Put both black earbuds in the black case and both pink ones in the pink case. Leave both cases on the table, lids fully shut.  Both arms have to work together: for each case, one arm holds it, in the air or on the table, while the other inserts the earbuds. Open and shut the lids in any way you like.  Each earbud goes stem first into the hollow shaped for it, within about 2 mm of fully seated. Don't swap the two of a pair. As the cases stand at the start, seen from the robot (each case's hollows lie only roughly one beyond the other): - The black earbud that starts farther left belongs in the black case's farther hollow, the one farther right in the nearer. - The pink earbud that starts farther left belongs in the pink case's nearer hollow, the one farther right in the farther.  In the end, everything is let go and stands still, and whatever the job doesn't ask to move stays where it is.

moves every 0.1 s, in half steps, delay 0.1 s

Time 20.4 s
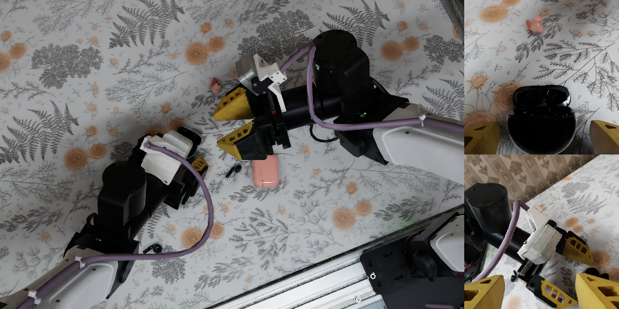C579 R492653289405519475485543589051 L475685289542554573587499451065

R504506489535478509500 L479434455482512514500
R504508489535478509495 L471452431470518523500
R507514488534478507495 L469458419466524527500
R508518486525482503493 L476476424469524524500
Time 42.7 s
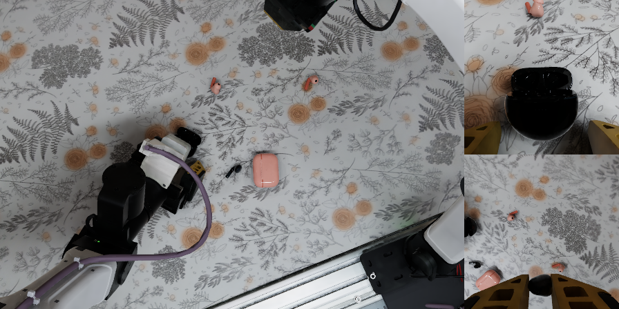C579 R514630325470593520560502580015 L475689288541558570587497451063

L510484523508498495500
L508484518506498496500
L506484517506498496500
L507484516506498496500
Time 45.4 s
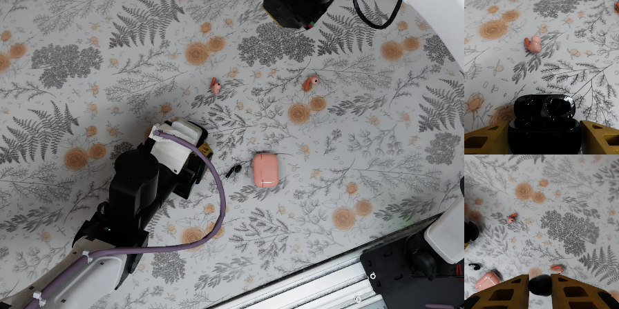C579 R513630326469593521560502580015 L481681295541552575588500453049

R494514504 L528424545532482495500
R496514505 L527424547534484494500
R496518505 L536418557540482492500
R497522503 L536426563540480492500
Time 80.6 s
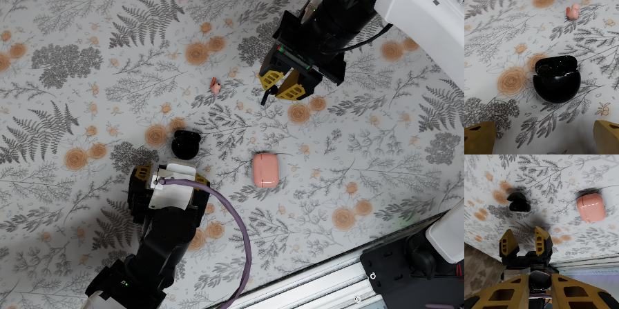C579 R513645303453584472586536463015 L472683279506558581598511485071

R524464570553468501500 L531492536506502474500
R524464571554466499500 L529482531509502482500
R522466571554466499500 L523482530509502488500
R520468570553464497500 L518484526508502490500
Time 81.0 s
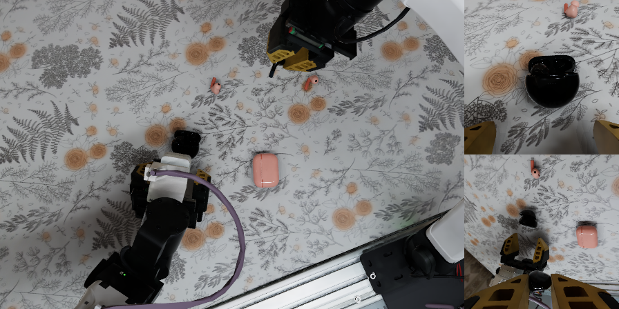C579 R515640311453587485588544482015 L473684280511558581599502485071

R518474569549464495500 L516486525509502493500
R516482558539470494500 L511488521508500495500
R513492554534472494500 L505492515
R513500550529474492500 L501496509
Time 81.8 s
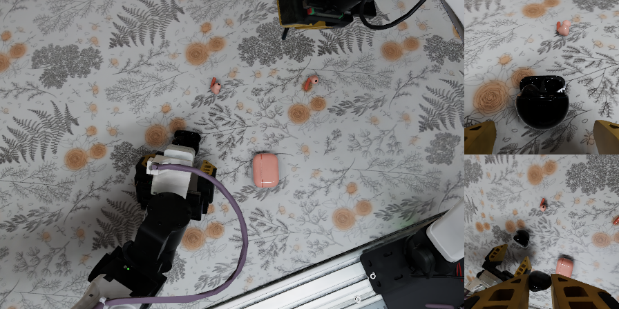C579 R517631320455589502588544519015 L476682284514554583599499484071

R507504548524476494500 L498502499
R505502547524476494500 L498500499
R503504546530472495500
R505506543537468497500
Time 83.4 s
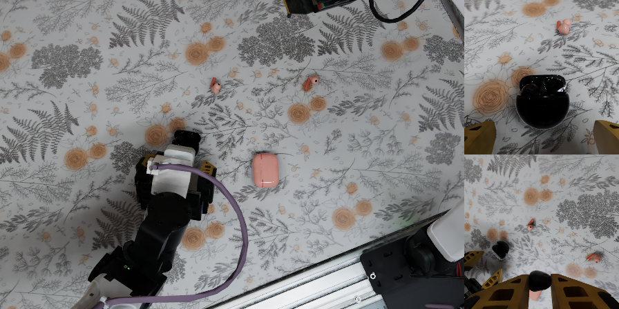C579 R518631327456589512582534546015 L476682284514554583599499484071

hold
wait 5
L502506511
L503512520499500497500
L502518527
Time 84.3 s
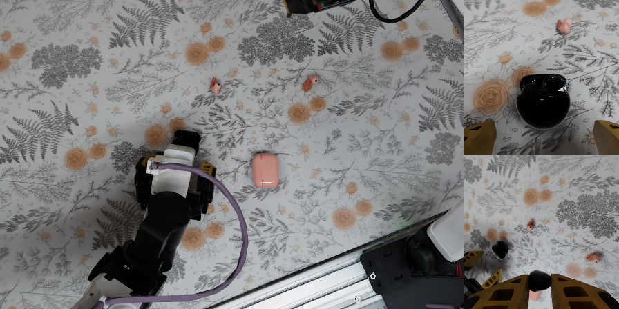C579 R518631327456589512582534546015 L476682284513554583599499485071

L503526520497500497500
L505526515499502497495
L509518516501502498495
L510512519503502497493
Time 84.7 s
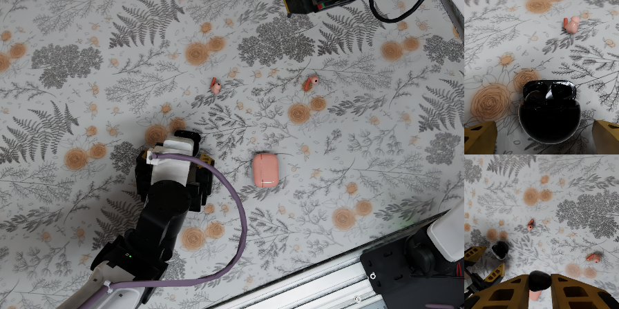C579 R518631327456589512582534546015 L475686287512557582599499486066

L510508523506502496500
L509510521506502496500
L509510516
L508506512
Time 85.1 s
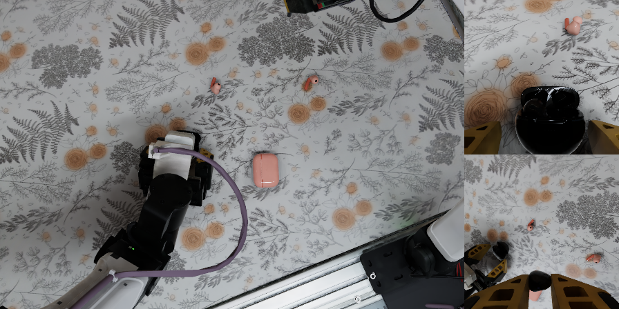C579 R518631328456589513582534546015 L475687290513556582599498486063

L507502509
L505502508
L506504507
L507504505
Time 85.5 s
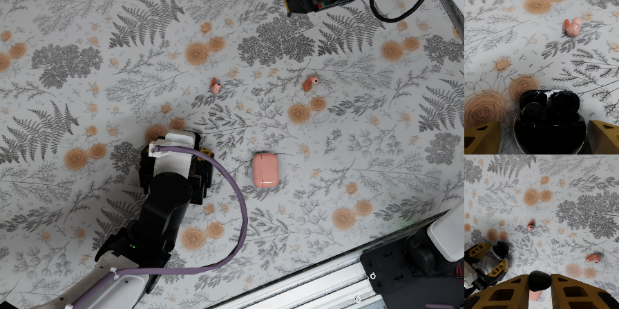C579 R518631327456589512582534546015 L476687290513555582599497486063

L505504504
L505500504
hold
hold
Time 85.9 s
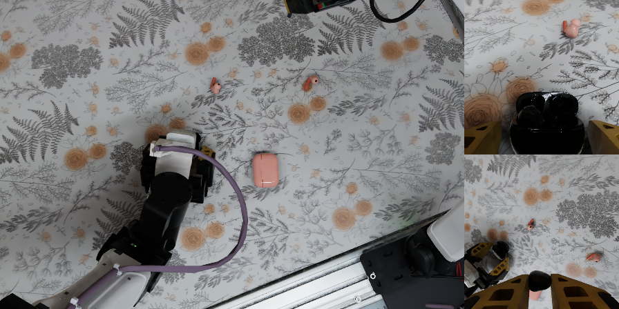C579 R519631327456589512582535546015 L476687291514554583599497485063

hold
hold
hold
L499502497497500501495
L499502497497500501495
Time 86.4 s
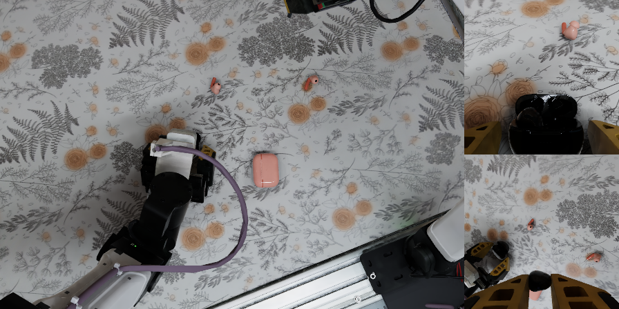C579 R519631327456589512582535546015 L476687291514554583599497485061

L499502497497500501490
L499502497497500501490
L499502497497500501490
L499502497497500501490
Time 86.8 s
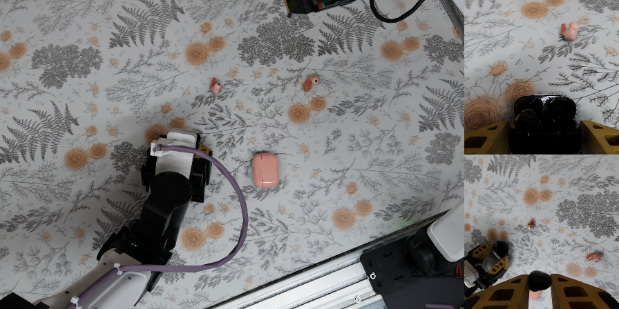C579 R519631327456589512582535546015 L476687291514554583599497485049

L499504497497500501495
L499504497497500501495
R497502501 L504482501497500501495
R494502504 L509462505497500501505
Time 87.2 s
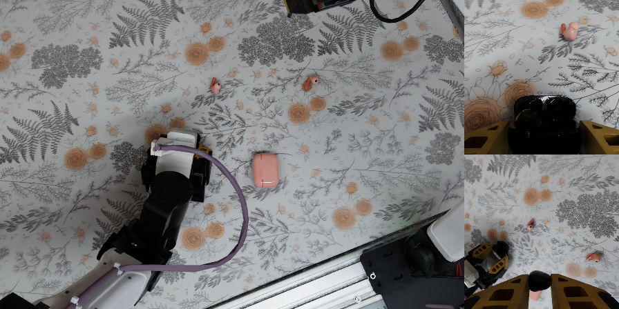C579 R519631327456589512582535546015 L477687292514554583599497485049

R492504505 L521440519508498501500
R491506507 L531418529522498500500
R492512505 L531424531524496499500
R492516505 L535424537531494503500
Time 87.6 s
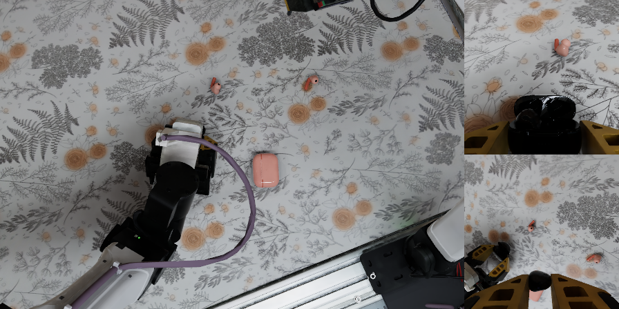C579 R518630328455588513582535546015 L481681295516552584599498483049

R489520506 L536420546537492504500
R486522508 L536420551540490503500
R486524508 L542424557542490501500
R484528507 L541432559542488501500
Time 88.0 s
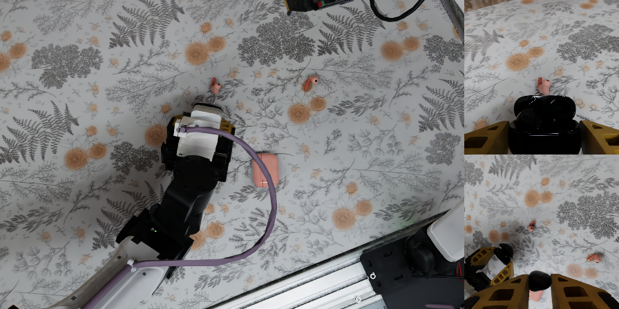C579 R518630327455588513582535545015 L487672301515540590599502483049

R486532509 L543432560544488502500
R486536509 L547426561547488501500
R486538508 L549422562548488499500
R487536506 L546424559548488499500
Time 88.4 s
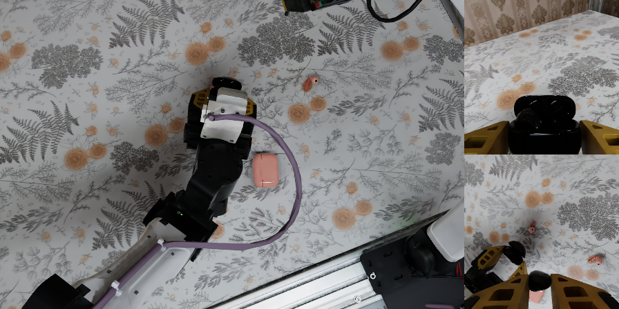C579 R518631328455588513582535545015 L495667310513527595599506485049

R487536506 L545426556548490499500
R489534506 L541434548546490498500
R489532506 L537440542544490498500
R489528506 L523452524534490496500
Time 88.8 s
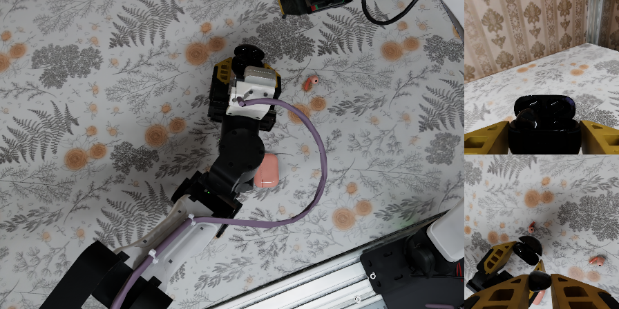C579 R517633328455588513582535545015 L503659320511509599599511488049

R490526505 L519456518531492497500
R492526505 L514460514531492497500
R492528503 L518464515532492495500
R492528503 L515470510527492496500
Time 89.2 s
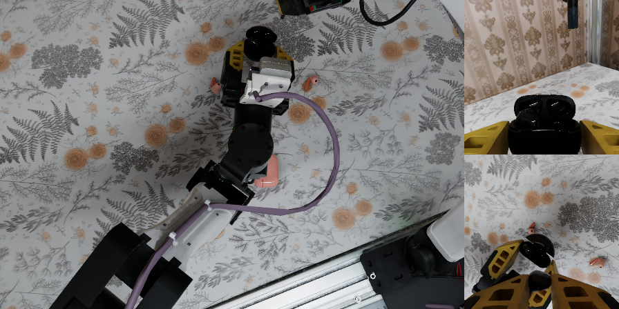C579 R517634328455588513582535545015 L507655325509495599599514491049

R492526503 L513474505526494495500
R492522503 L510474502521494495500
R492522503 L508474501527494496500
R493524502 L508478501532494495500
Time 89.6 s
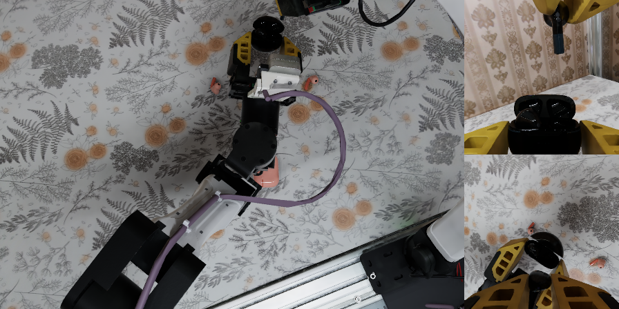C579 R516634328455588513582535545015 L509652327509487599599515493049

R491526501 L510480502538494496500
R493520502 L506484496529494496500
R494512504 L501482492521496495500
R496512505 L496478488516496493500
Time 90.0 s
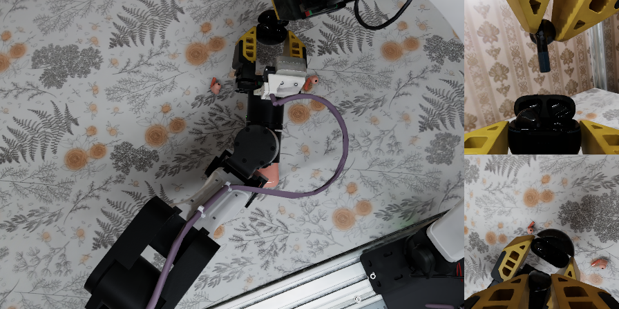C579 R516636328455589512582535545015 L511653329507476597598517497049

R499512504 L498480489512498492500
R499512504 L500486489509498493500
R499510502 L500492489507498494500
R497506501 L501496492507498494500
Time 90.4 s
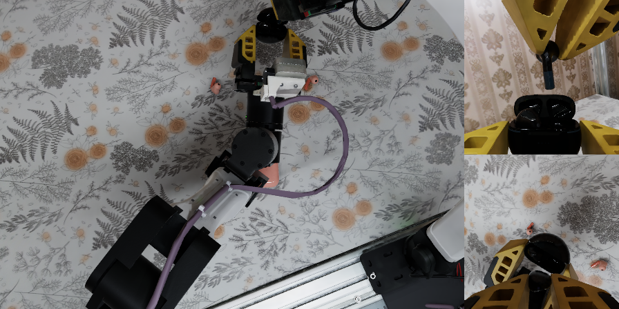C579 R516637328455589512582535545015 L510650328506473596599516498049

L500500494
L500504496
L498504499
hold
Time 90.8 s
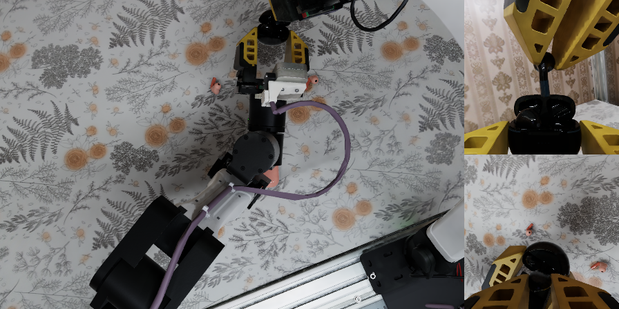C579 R515638328456589513582535546015 L511650327505470595599514499049

L499504502
hold
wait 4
R502498501499516502500
R502500501497532501500
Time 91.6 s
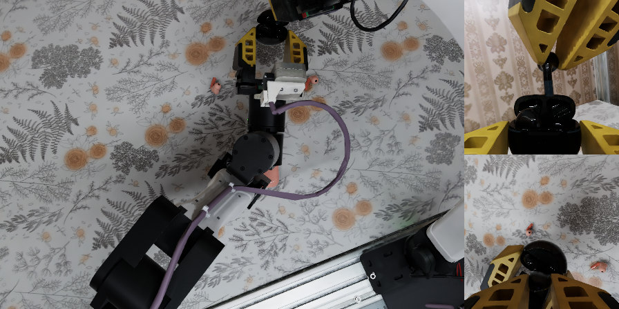C579 R515638328456589513583535544015 L511650327505470595599513499049

R503498499498544499500
R501492503500552500500
R502492505502556501500
R508494507502560501500
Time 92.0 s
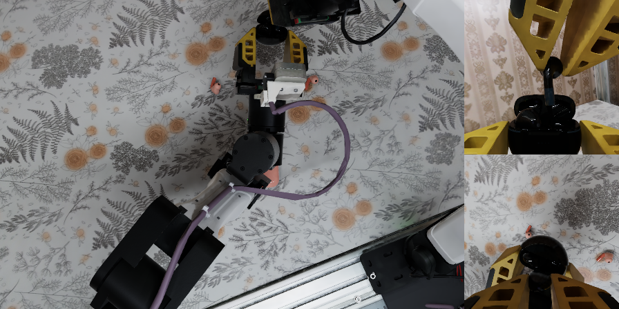C579 R516639326461590520590534525015 L511650327505470595599513499049

R510498508500562500500
R510498508500562500500
R509502510502562501500
R510504508502562501500
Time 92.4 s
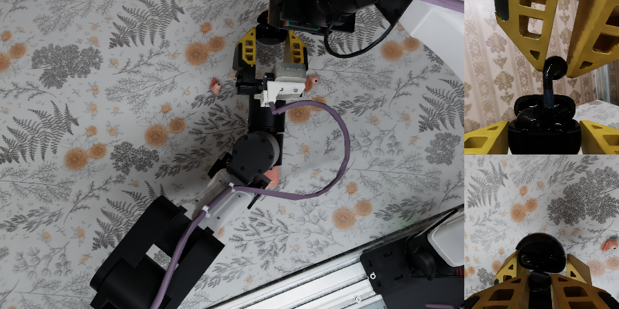C579 R516639325467590527594534502015 L511650327505470595599513499049

R510506508502552501500
R507508509503542499500
R507508509504532500500
R507504509504522500500
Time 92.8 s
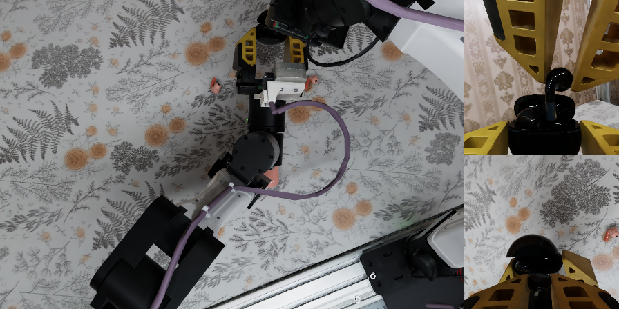C579 R517641325475591534592533479015 L511650327505470595599513499049

R505500508504514500500
R505494510504508500500
R503494508504504500500
R503494508
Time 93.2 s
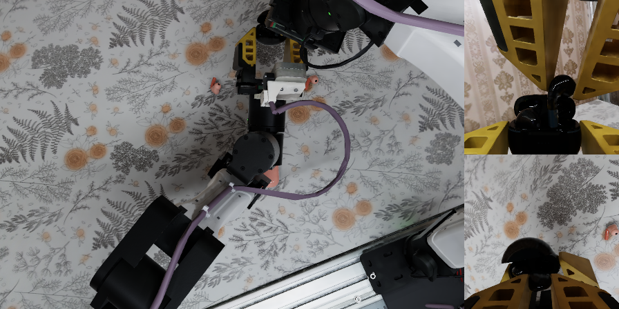C579 R517642325477591535591533475015 L511650327505470595599514499049

R503494508
R504494506
R502494505
R501494503
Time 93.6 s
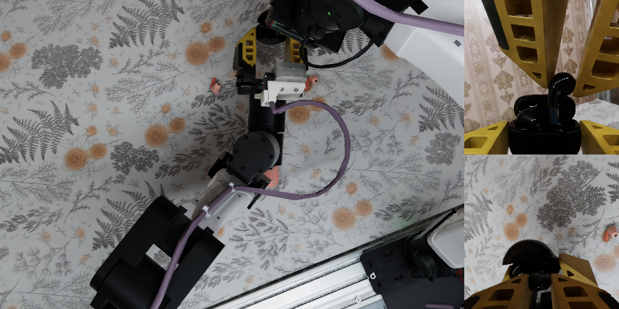C579 R517642325477591536591533475015 L511650327505470595599514499049

R501496503
R499496502
R499496502
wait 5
R495498502
R492496503
R491502501
R491508501498498499500
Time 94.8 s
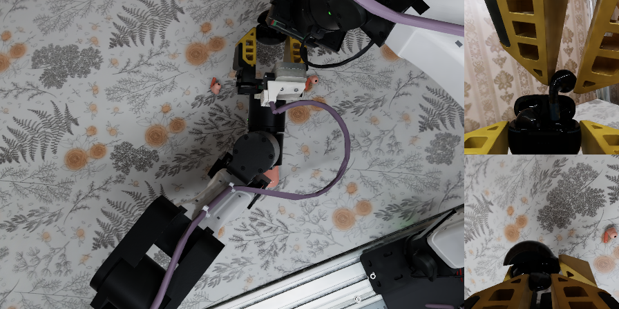C579 R517641326477590537591533475015 L511650327505470595599514499049

R493516497
R493520497495498496500
R493526497493498495500
R493530495494498493500
R493536497492498493500
R491542496490498492500
R493544497490498492500
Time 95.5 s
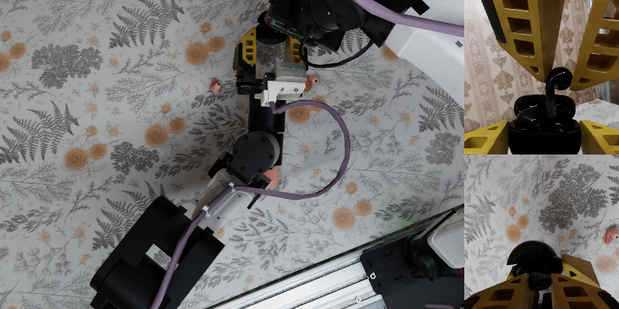C579 R517641326477590537591533475015 L511650327505470595599514499049

R493544497490498492500
R493542497490498492500
R493542497490498492500
R493542497490498492500
R495536496492498493500
R499522497495500496500
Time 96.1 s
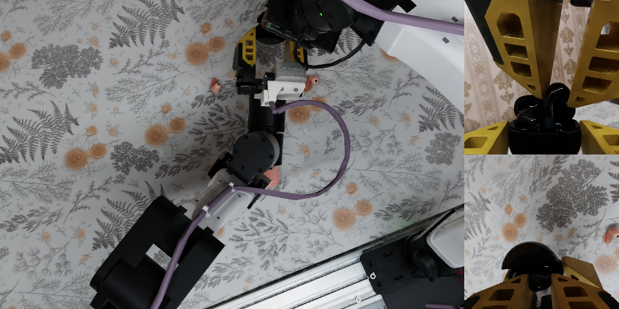C579 R516645326479592534592530475015 L510650327505470595599514500049

R501510496
R501506498
R503506499
R501504498
R501504498
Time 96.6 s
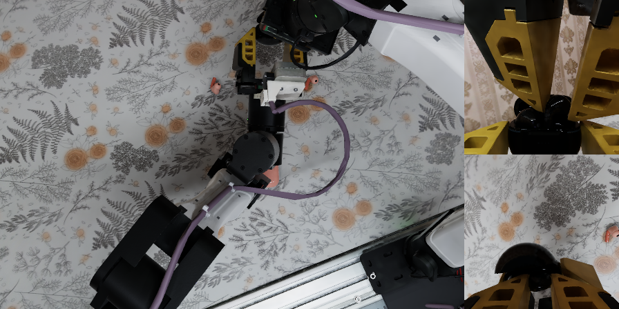C579 R516646325480592533592529475015 L510650327505470595599514500049

hold
hold
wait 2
R500500500500500500514
R500500500500500500507
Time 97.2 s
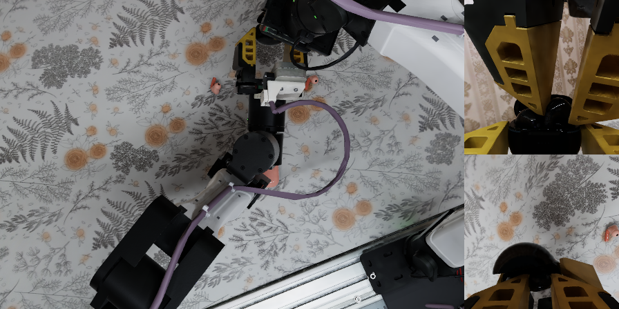C579 R516646325480592533592529474017 L511650327505470595599514499049

hold
hold
hold
hold
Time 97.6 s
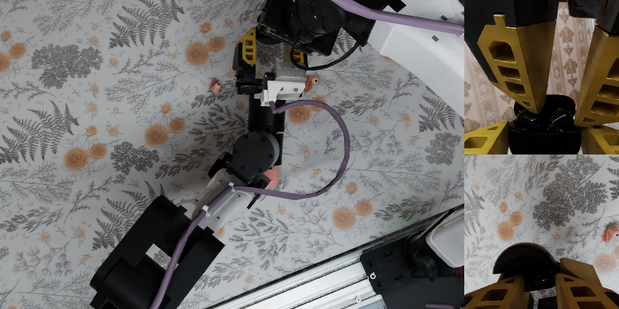C579 R516646325480592533592529474023 L511650327505470595599514499049

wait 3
R504488501
R506476502
R506468502
R507456505
R507460503
R511472500
R512484496
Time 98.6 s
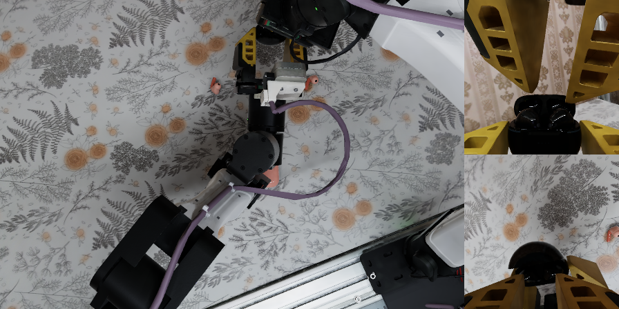C579 R515643326479592534592530475023 L511650327505470595599514499049

R511486498
R509486499
R507486498
R504486500
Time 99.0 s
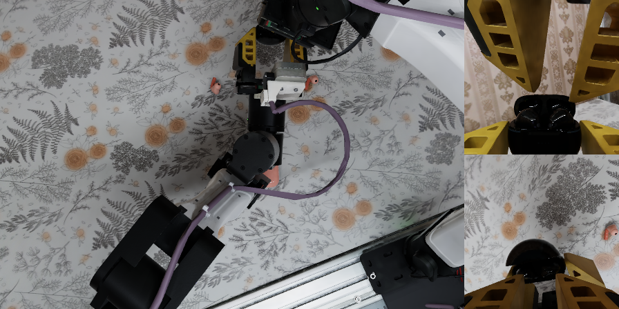C579 R515642325480592533592529474023 L511650327505470595599514499049

R504490500
R504494501
hold
hold
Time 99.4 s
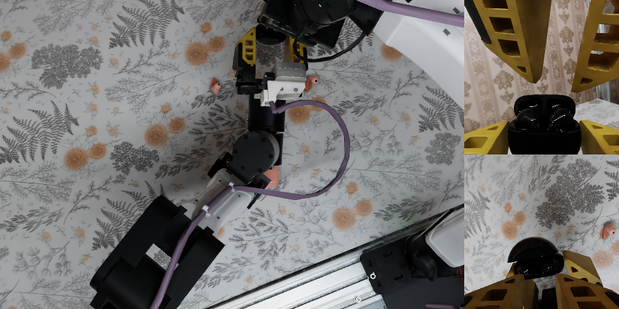C579 R516641325480592533592529474023 L511650327505470595599514499049

hold
hold
hold
R504488491500496500500 L492508488486502499500
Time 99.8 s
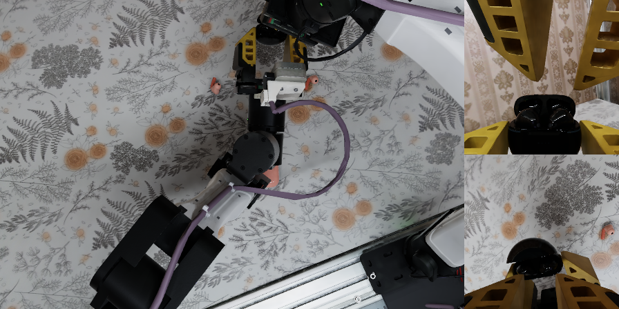C579 R516641325480592533592529475023 L511650327505470595599514499049

R509476482 L485518479473502498500
R512480475503480499500 L470536461458504499500
R512486468505466498500 L460528448453502495500
R511486472506470500500 L467502457469500490500
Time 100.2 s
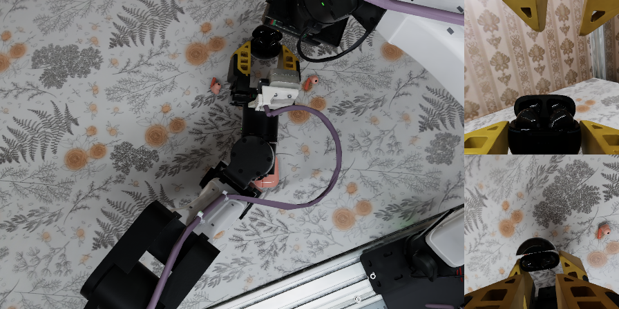C579 R517640324480593532594526481023 L507659323508488599598517494049

R510492468506468500500 L465506457472498489500
R506498468508466501500 L459528450469498490500
R506504468508466501500 L453544443464498494500
R503504469509464504500 L450540440466498493500
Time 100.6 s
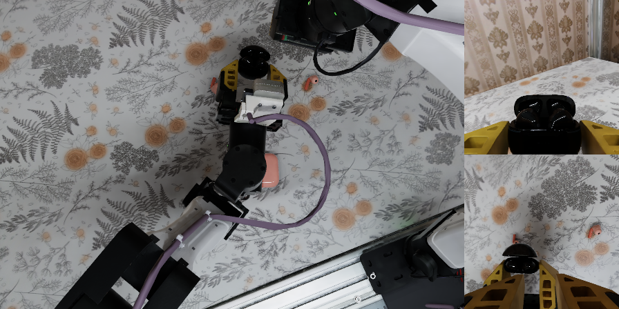C579 R520642320479593529597523495023 L503664316509503600599513491049

R498502471513464505500 L451532438467498491500
R498504471513464505500 L452534436467498491500
R498506471513462505505 L453538434467500491500
R495508468513460505505 L451544434465500491500
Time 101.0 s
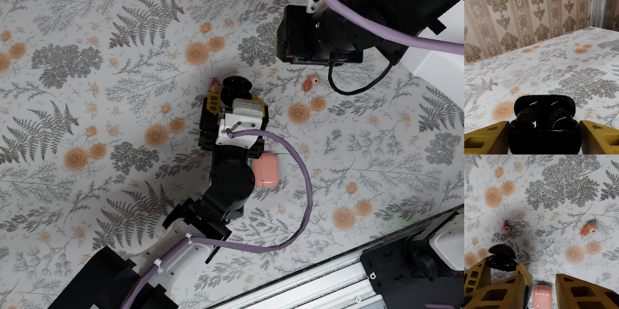C579 R521644316476593527597521512024 L497671307509519598599510488049

R495508470512462507500 L452546436466500493500
R495514464512458507507 L454550437462500492500
R496518462515454506507 L454552437460500493500
R493514467512462507500 L458540449466498493500
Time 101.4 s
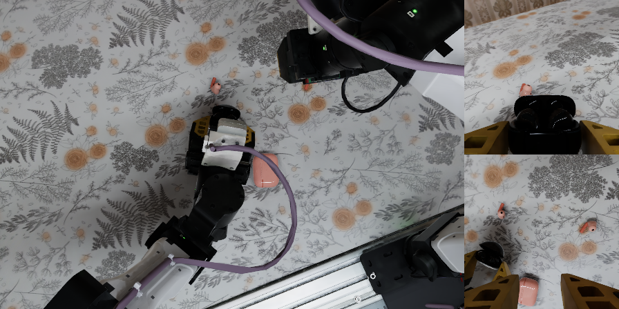C579 R523648312473593524594520527032 L493678298513534593599506484049

R492516465512458507510 L459538456464496494500
R491520462514454508510 L464540460461496496500
R495530453515448506514 L468532462460496499500
R494530448515444506509 L471524465461496502500
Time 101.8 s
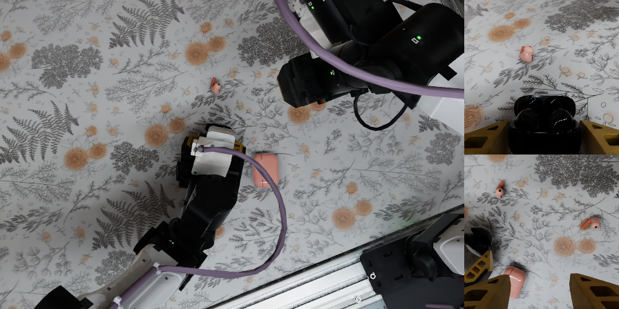C579 R525654306470593521586517548047 L489686292515552584598501482049

R489530451515442506514 L477512472463494503500
R489530451515442506510 L481504478464494503500
R489532451515442506514 L480504475464494505500
R489530451515440506509 L475506471464494505500
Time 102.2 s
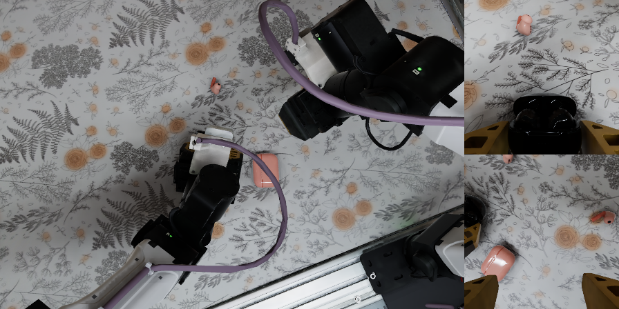C579 R526661299468593516572513568065 L489688290514565575598499482049

R488528454515440506511 L474506468463494507500
R488524459514444508507 L474506468465494508500
R486516469512456509500 L473506470471494508500
R487512472512458509500 L472508468467494508500
